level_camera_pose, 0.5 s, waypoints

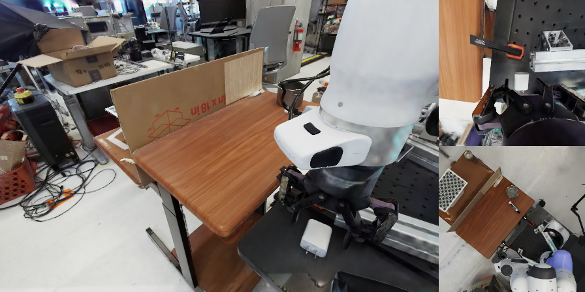R 146 319 209, -1 100 0, 83 1 -55, 74. Camera 326, -3 57 82, 100 5 0
R537580302499600500583501445074

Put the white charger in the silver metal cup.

R536581302500600500583500444004
